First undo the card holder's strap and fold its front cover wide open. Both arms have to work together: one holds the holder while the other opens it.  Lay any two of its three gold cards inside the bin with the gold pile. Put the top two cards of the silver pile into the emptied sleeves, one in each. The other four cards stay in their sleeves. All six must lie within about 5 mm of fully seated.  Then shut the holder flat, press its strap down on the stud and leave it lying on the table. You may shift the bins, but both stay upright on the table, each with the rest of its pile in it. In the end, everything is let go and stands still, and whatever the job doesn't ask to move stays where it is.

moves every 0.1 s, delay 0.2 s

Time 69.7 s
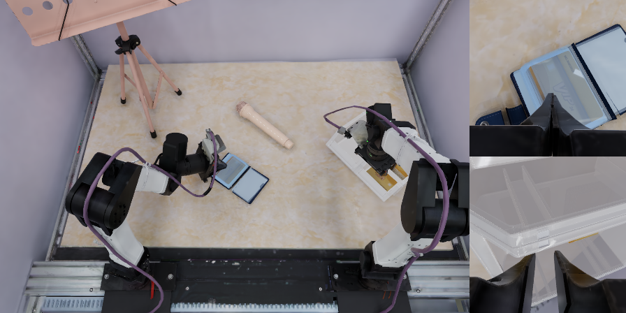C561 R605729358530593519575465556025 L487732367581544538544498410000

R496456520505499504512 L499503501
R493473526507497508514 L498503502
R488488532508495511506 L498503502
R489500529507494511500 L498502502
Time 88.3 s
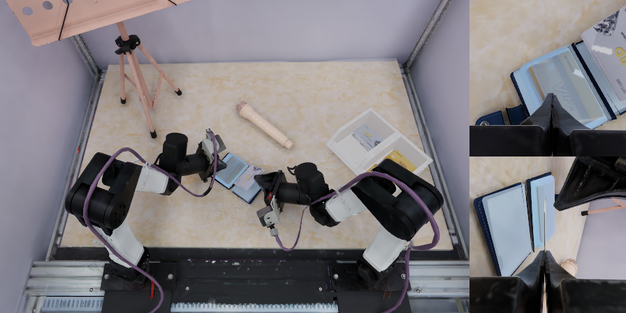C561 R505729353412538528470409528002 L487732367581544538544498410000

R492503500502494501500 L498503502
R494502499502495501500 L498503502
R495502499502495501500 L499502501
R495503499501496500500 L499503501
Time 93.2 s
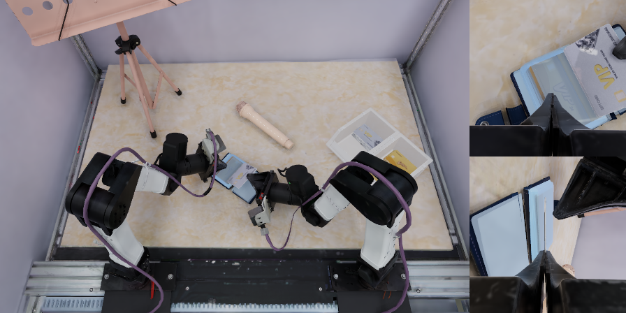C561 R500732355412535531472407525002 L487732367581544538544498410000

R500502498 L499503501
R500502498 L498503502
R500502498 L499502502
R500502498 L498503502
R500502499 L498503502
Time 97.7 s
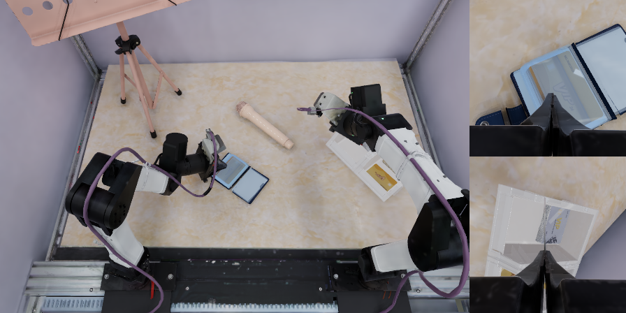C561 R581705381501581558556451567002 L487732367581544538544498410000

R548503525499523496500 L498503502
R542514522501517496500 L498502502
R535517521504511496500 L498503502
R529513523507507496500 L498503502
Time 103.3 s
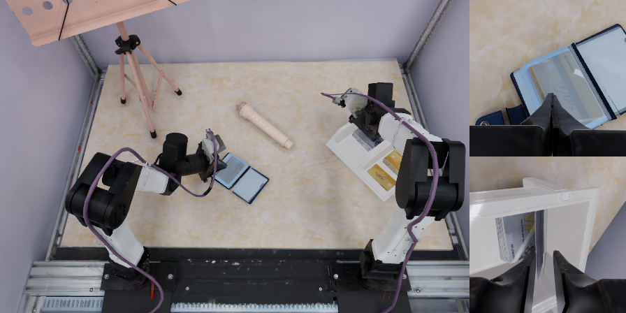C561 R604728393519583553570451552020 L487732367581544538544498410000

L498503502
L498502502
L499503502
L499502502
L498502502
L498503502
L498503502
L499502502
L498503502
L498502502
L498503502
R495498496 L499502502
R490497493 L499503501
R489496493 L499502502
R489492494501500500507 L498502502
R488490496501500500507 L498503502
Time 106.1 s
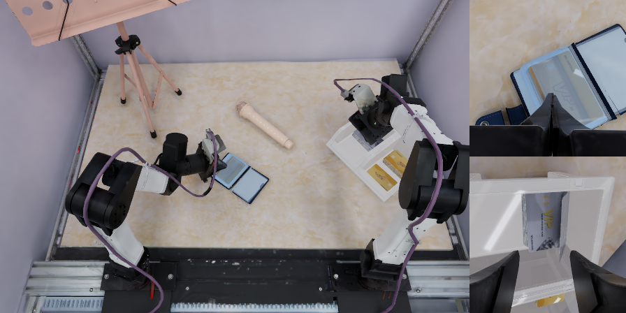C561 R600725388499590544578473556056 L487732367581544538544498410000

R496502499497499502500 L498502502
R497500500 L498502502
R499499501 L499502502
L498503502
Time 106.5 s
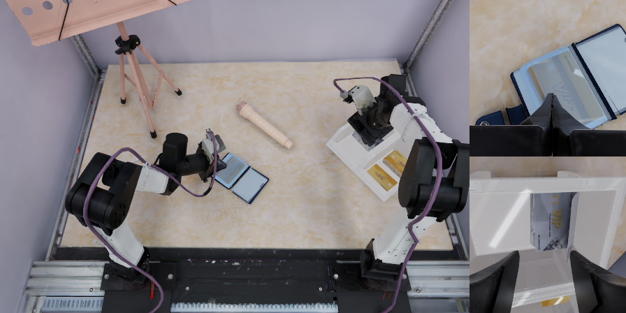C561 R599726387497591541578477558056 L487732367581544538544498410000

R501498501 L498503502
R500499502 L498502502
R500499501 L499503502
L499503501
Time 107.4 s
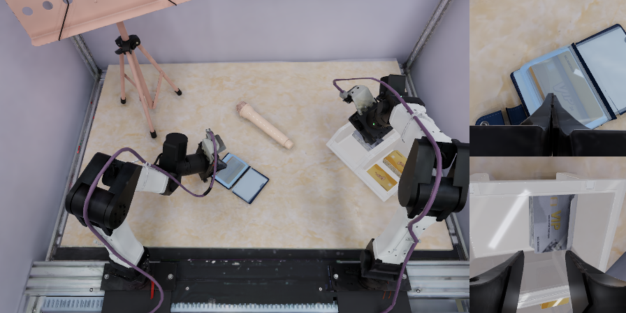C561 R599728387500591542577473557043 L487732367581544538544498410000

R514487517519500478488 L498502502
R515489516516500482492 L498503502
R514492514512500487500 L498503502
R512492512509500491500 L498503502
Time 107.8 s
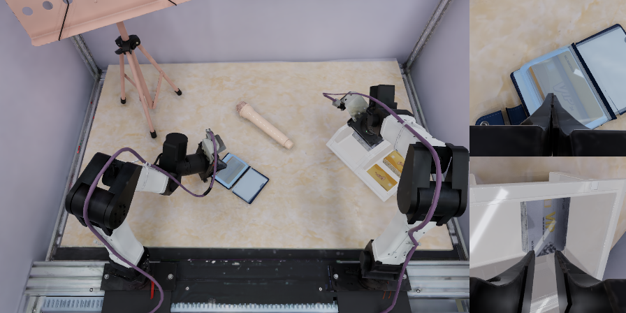C561 R600729389513585551572456554023 L487732367581544538544498410000

R509493508506500493500 L499502502
R507496504504500494500 L499502502
R506498501503500495500 L499502502
R506498500503500495500 L498503502
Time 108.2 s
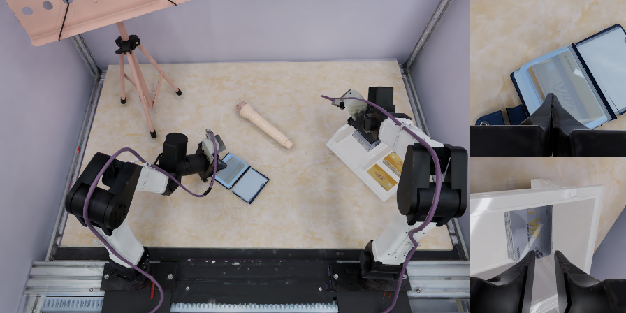C561 R602727392516581556570451551023 L487732367581544538544498410000

R505499500502500495500 L498503502
R505498499502500496500 L498503502
R503496501502500497500 L498502502
R501496502 L498502502
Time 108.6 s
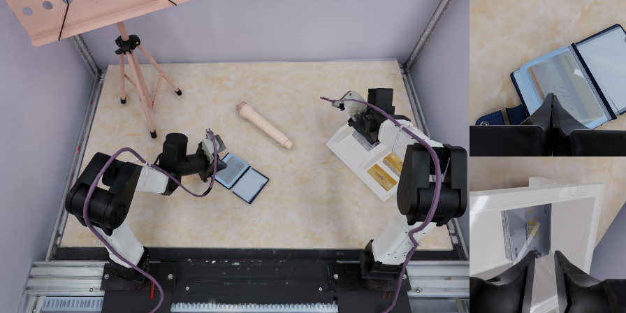C561 R603728392518580556569449551023 L487732367581544538544498410000

R500496501 L498503502
R499496501 L499502502
R499497500 L499502502
R498499499 L499502502
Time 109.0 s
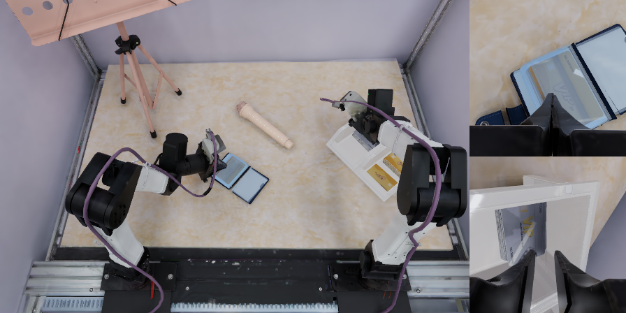C561 R604727392520579558568446550023 L487732367581544538544498410000

R498500499 L498503502
R499502499 L498503502
R499502499 L498503502
R499502499 L498503502
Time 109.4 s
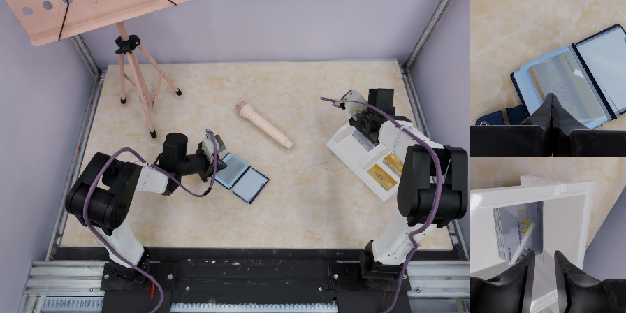C561 R604727392520579558568446550023 L487732367581544538544498410000

R498502499 L498503502
R499502499 L499502502
R499501499 L499503502
L499503502
L498503502
R501504500 L498502502
R502507501 L498502502
R503509501 L498503502
R504511503 L498503502
R505513504 L498502502
R506514505 L499502502
R505513504 L499503501
R504511503 L499503502
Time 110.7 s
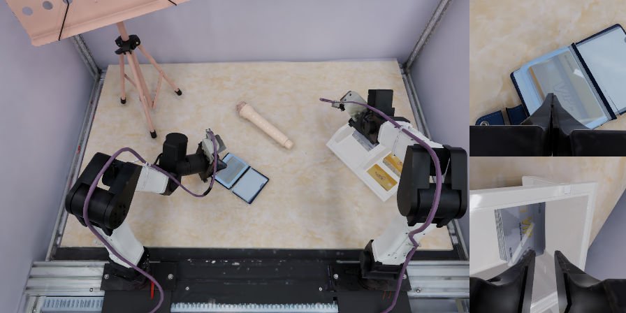C561 R604728392520579558567446550023 L487732367581544538544498410000

R504508503500500501492 L498502502
R504507503500500501492 L498503502
R504508502499500501487 L498503502
R504508502499501501490 L498503502
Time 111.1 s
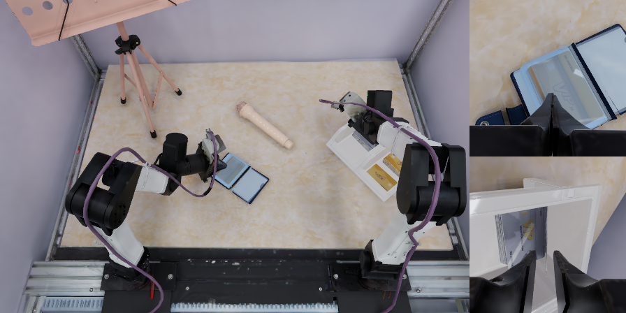C561 R604729393520579559567446550016 L487732367581544538544498410000

R504507501499501501491 L498502502
R504504501 L498502502
R502500501 L499503502
R501499501 L499503502
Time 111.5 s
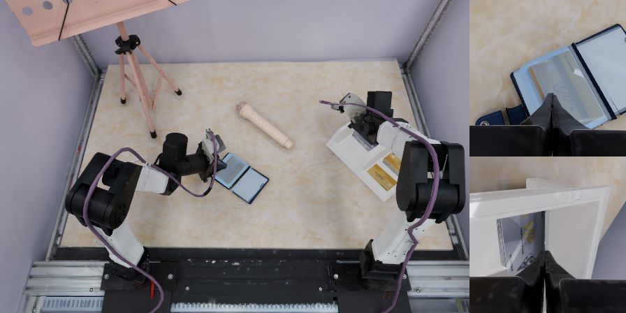C561 R604731393519580557568447551001 L487732367581544538544498410000

R501499501 L499502502
R501499501 L498502502
R501499501 L498503502
L498503502
L498503502
L498503502
L498503502
L499503502
L499502502
L499502502
L498503502
L498503502
L498503502
L498503502
R498495499 L498503502
R496491498 L498503502
R494484497 L499503502
R493478496 L499502502
R492469495 L498503502
R493461494 L498502502
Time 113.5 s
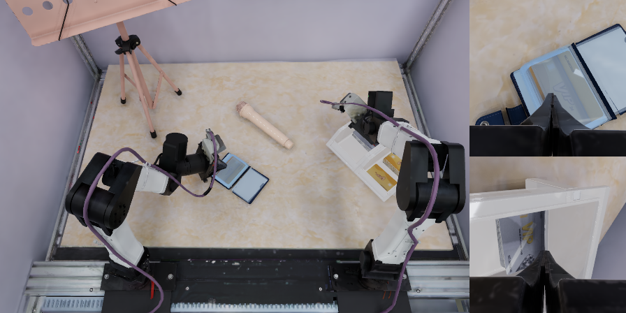C561 R604730393519580557568447551000 L487732367581544538544498410000

R494467494 L498502502
R494477493 L499503501
R494489492 L499503502
R494494491 L498503502
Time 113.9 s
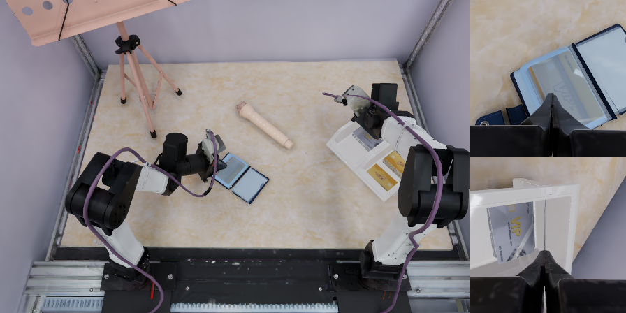C561 R604722394519578559568446550000 L487732367581544538544498410000

R494493493 L498502502
R494493494 L498503502
R495492495 L499503502
R496493497 L498503502
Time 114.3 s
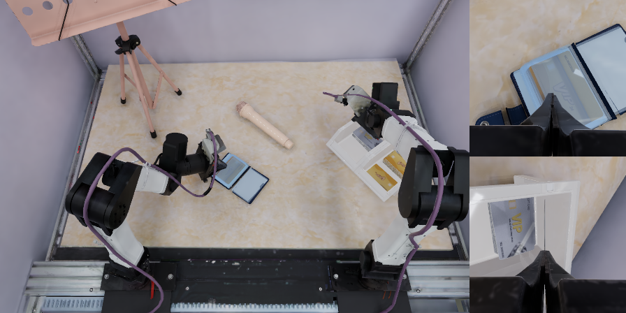C561 R604722392519580557568447551001 L487732367581544538544498410000

R498495498 L498503502
L498503502
L499503502
L499502502
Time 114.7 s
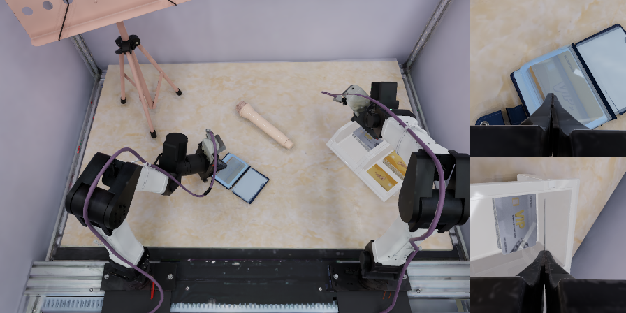C561 R603720391519579558568447550001 L487732367581544538544498410000

L498503502
R492482494 L498503502
R483463488 L498503502
R474452482501498500500 L499502502
R469449479503496500500 L498503502
R468469476504489500500 L498502502
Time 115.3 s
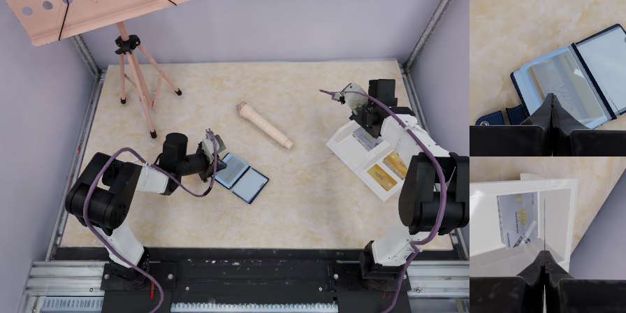C561 R598712390519579559567446551001 L487732367581544538544498410000

R467490475503483500500 L498502502
R465505476504478499500 L499503501
R462511479504474499500 L499503502
R457507486508471499500 L498502502
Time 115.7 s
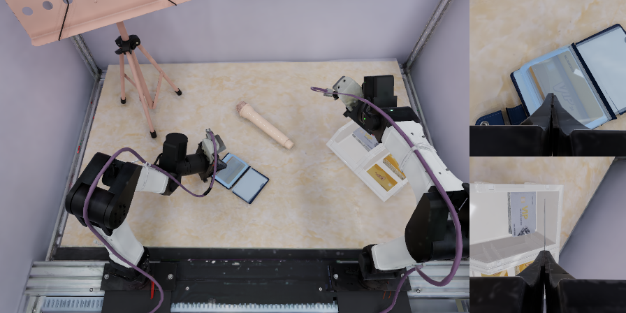C561 R589701382513574566562442553001 L487732367581544538544498410000

R455502491511470500500 L498502502
R455500492512469500500 L498503502
R454500492512469501500 L499503502
R454501492512469501500 L498502502
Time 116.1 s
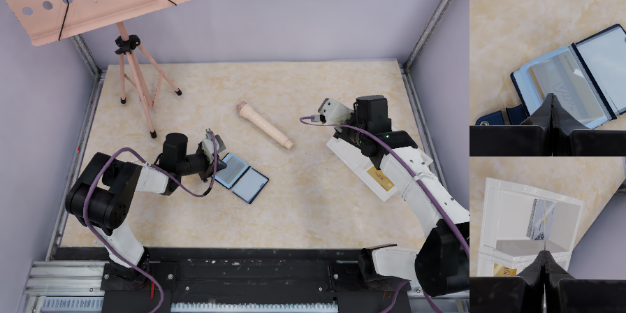C561 R577701375496570572547438563001 L487732367581544538544498410000

R453503491512468500500 L498503502
R452505490513468500500 L498502502
R452506489513468500500 L499502502
R450508488513468501500 L499503501
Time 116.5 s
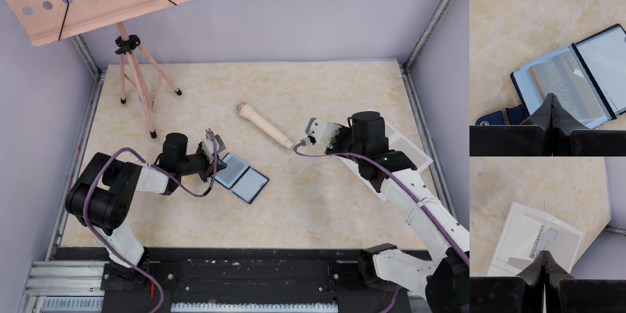C561 R566701371477562575529431567001 L487732367581544538544498410000

R448508487513468501500 L498503502
R459506492511476501500 L498503502
R459507490511476501500 L498503502
R458509489511476501500 L499502502
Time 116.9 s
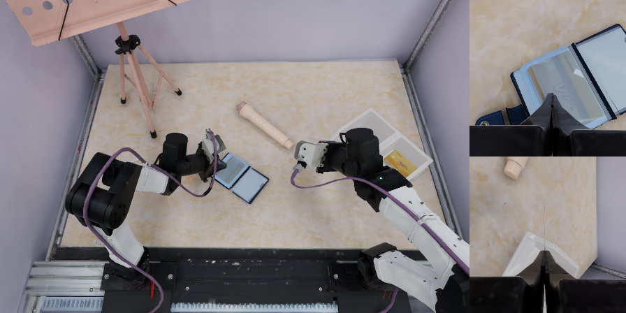C561 R553704366458556571512426566001 L487732367581544538544498410000

R463509489510479501500 L498502502
R460512487510477501500 L498503502
R459512487511477502500 L498503502
R463511488510479502500 L499502502
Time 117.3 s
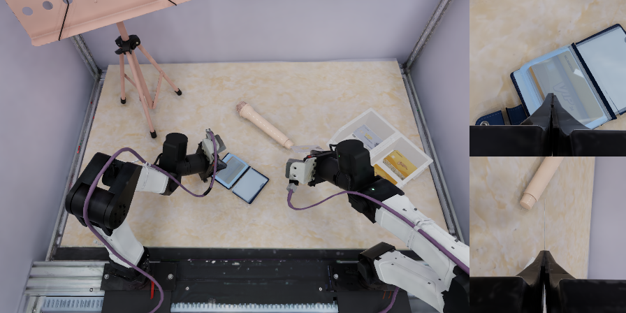C561 R543706362446552566501421562001 L487732367581544538544498410000

R460515486510478502500 L498503502
R459515485511477502500 L498502502
R463514486511479502500 L498502502
R461514484511477502500 L499503501
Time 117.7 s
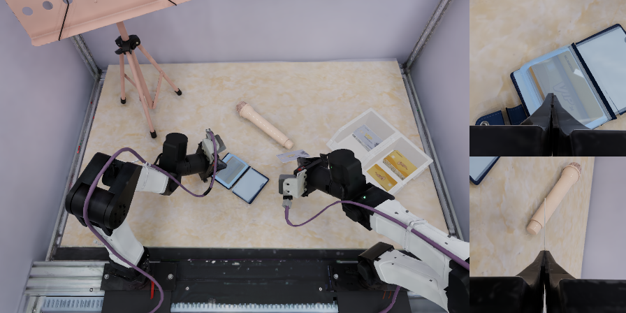C561 R533711358435547559490418556001 L487732367581544538544498410000

R459511484513476503500 L499503501
R463509485512478503500 L498503502
R461513483512476503500 L498503502
R460512484513475504500 L498503502
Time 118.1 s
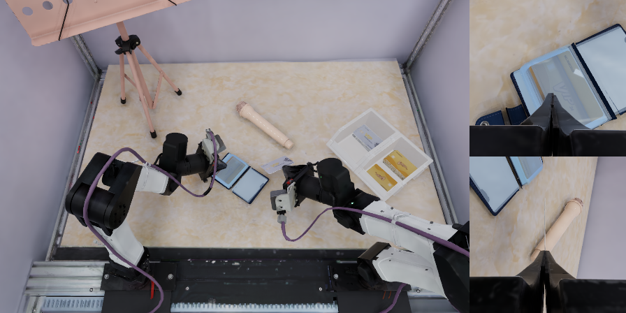C561 R523717353425545548480415548001 L487732367581544538544498410000

R466509486512479504500 L499502502
R469511492511481504500 L498503502
R473507498510483505500 L498503502
R474508503510485505500 L498503502
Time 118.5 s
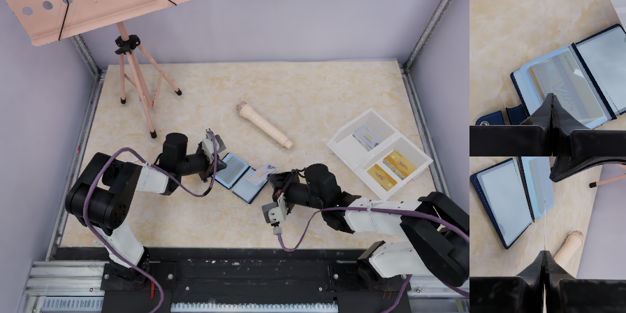C561 R514723350418543538472412540001 L487732367581544538544498410000

R477506504509486504500 L499502502
R479497507510488506500 L499503501
R482493507509489506500 L499503502
R485495505508490505500 L498503502
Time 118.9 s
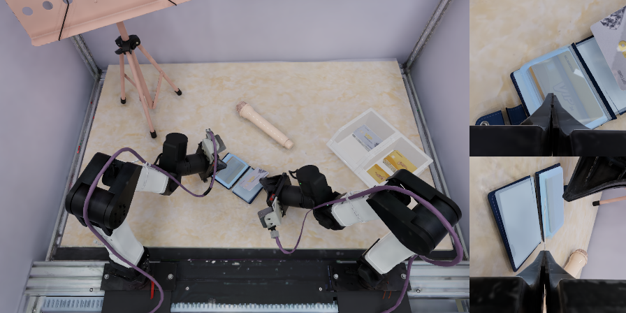C561 R508729351415543531468412534001 L487732367581544538544498410000

R488498503506491504500 L498503502
R491500503506492504500 L498503502
R492501503505493504500 L498503502
R492502503505493503500 L498502502
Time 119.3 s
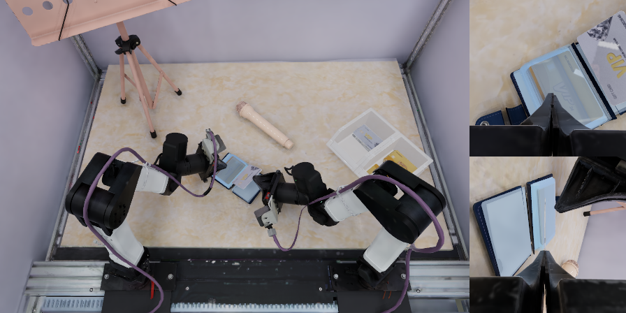C561 R504729353413540528468410529001 L487732367581544538544498410000

R494499502504494503500 L498503502
R495497501504495503500 L499503502
R498497500503495503500 L499502502
R499498499503496503500 L499503501
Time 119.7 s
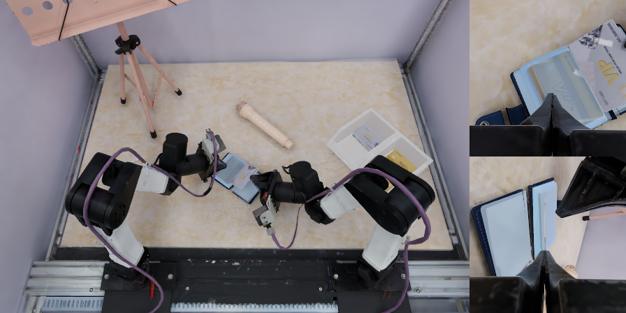C561 R503730354412539527468409527001 L487732367581544538544498410000

R499498499503496503500 L498503502
R499499499503496502500 L498503502
R500500498502496502500 L498503502
R500500498501497501500 L498502502
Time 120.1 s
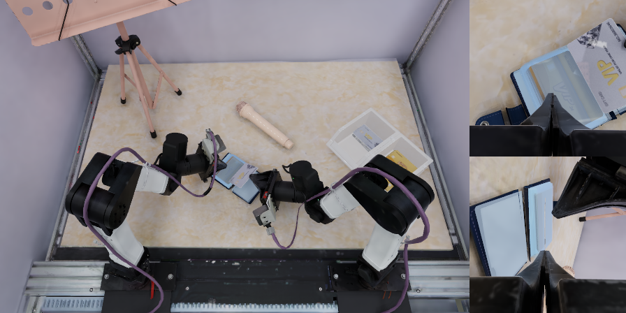C561 R502730354411537526469408525000 L487732367581544538544498410000

R500500498 L498503502
R500501498 L498503502
R501502498 L499503501
R501502499 L499502501
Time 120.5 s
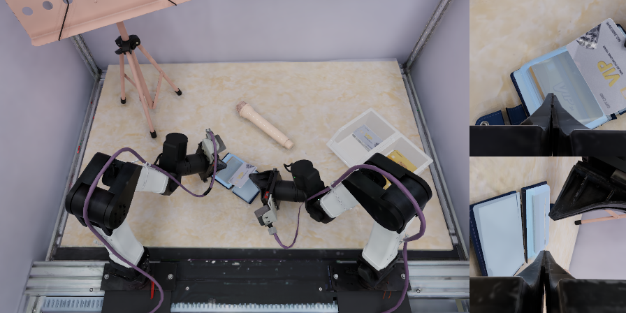C561 R502729354410535524470407523000 L487732367581544538544498410000

R501502499 L499503502
R501502499 L498503502
R500502499499503499500 L498503502
R498502498499505499500 L498503502
R498502499499505499500 L498503502
R499502498499504500500 L498503502
R499503499499503500500 L498503502
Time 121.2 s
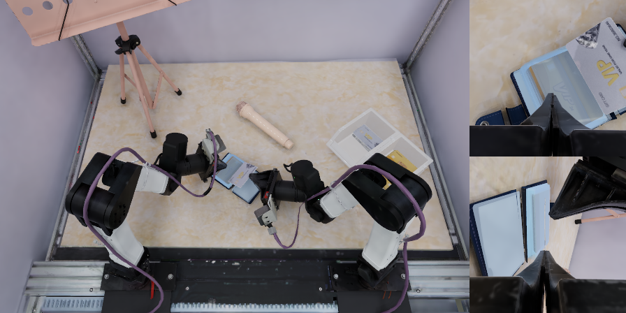C561 R502729354410536526469408524001 L487732367581544538544498410000

R500504500 L499503502
R499507499 L499502501
R499508499 L499503502
R499506498 L498503502
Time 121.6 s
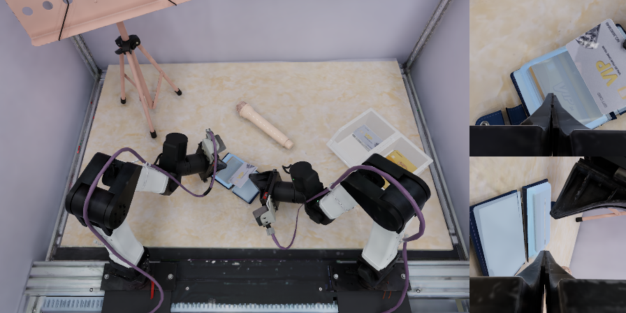C561 R502730354411536527470408524001 L487732367581544538544498410000

R499503498 L498502502
L498503502
R499501498 L498502502
R499501498 L498502502
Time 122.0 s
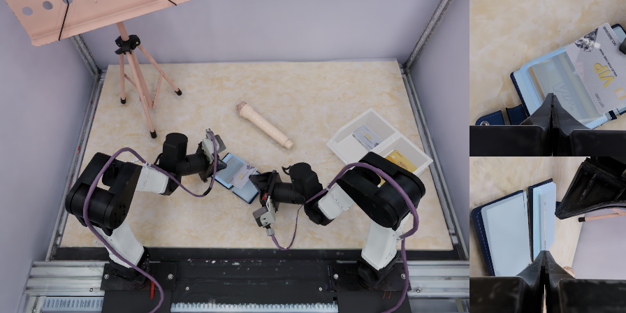C561 R502731354411536527469408524001 L487732367581544538544498410000

R499502498 L498503502
R499502498 L499502502
L499503502
L499502502
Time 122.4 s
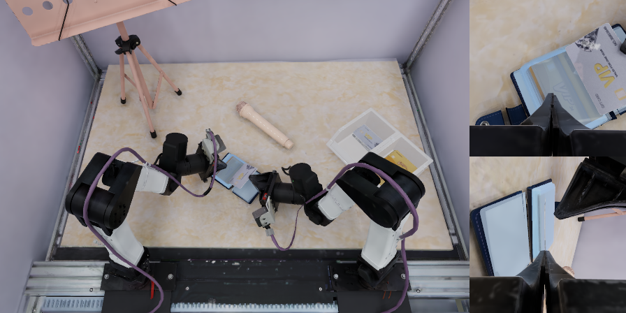C561 R502731354411536527470408524001 L487732367581544538544498410000

L498502502
L498502502
L498503502
L498503502
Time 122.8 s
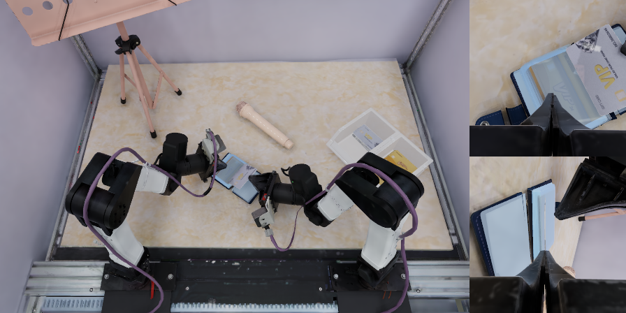C561 R502731354411536528470408525001 L487732367581544538544498410000

R500501500500500500507 L498503502
R500501500500500500507 L499503502
R500501500500500500507 L499503501
L499503501
R500498500 L498503502
R500498500 L498503502
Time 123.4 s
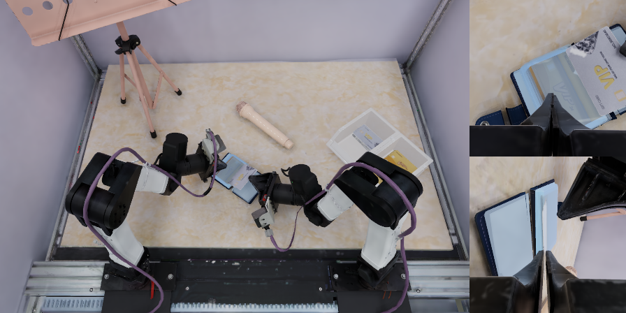C561 R502732354411537528470408525004 L487732367581544538544498410000

R499500500 L498503502
R499502500 L498503502
R499504500 L498503502
R499506499 L498503502
R499506500 L499502502
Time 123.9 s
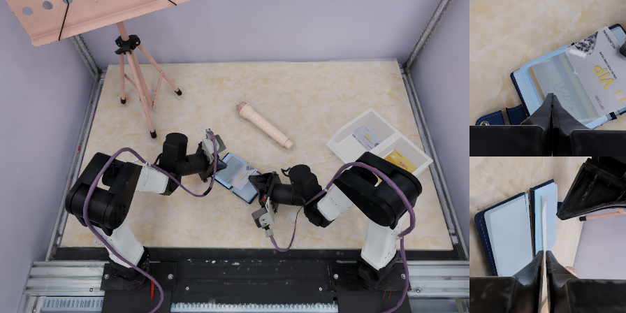C561 R502733354411536528470408525004 L487732367581544538544498410000

R499505500 L499502502
R498504502 L498503502
R497503502 L498503502
R495502504 L498503502
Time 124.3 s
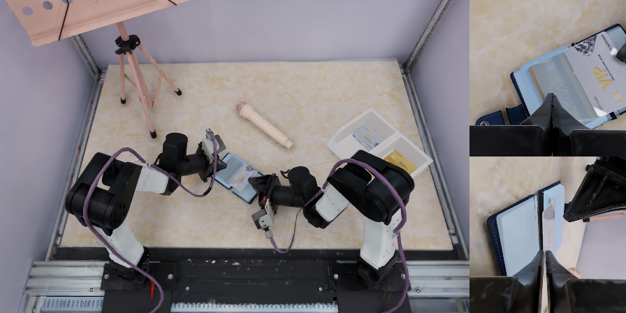C561 R502735353411537527470408526004 L487732367581544538544498410000

R493500507 L499503502
R490498510 L498502502
R486495513 L498502502
R485495513 L498503502
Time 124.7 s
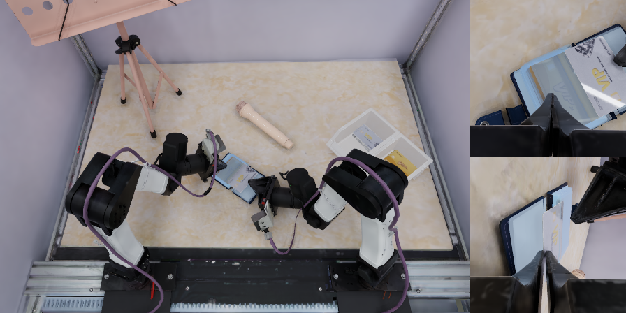C561 R501737353411538527469409526004 L487732367581544538544498410000

R487496512 L499502502
R489498510 L499503501
R490499510 L499503502
R490500510 L498503502
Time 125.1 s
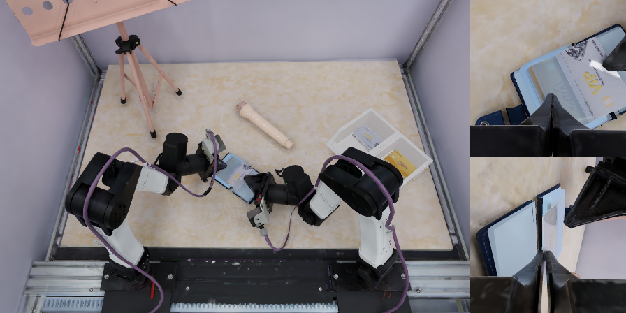C561 R498736356411536528471408525005 L487732367581544538544498410000

R489500510 L498503502
R492500508 L498503502
R494500507 L498503502
R496500505 L498503502
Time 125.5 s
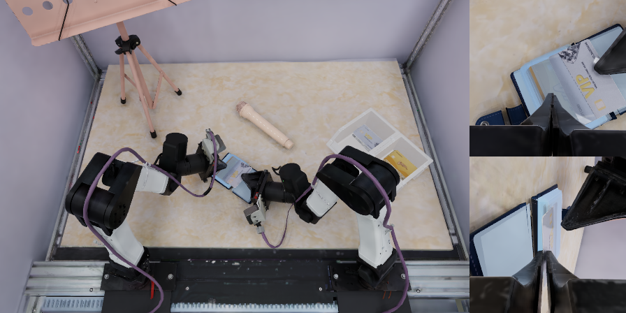C561 R496736358411536528471408524005 L487732367581544538544498410000

R496500505 L499503502
R496500505 L499503501
R496499505 L499503502
R497499504 L498503502
R498499502 L498503502
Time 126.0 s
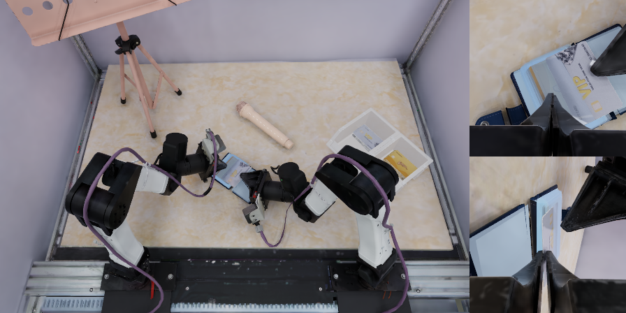C561 R495736359411536528470408525005 L487732367581544538544498410000

L498503502
L498503502
L498503502
L498503502
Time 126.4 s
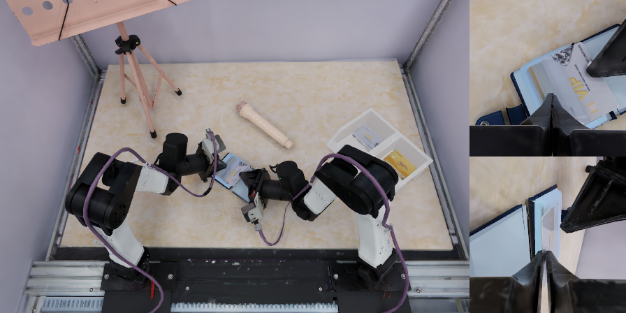C561 R495736359411537528470408525005 L487732367581544538544498410000

L499503502
L499503502
R500499500500500500505 L499503502
R500498500500500500505 L498503502
R500498500500500500510 L498503502
R500497500500500500507 L498503502
R501497497501500500505 L498503502
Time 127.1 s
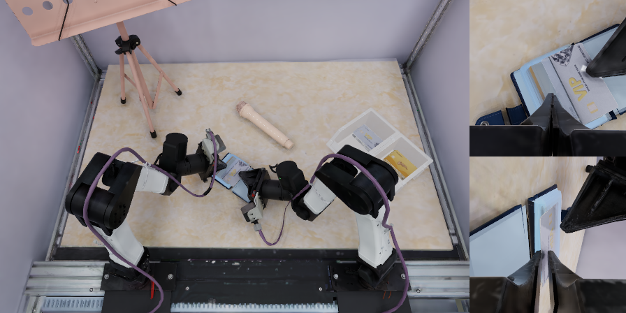C561 R495736359411537528470408525011 L487732367581544538544498410000

R502497494 L498502502
R503497492 L498503502
R504497492 L499503502
R505497493 L499502502
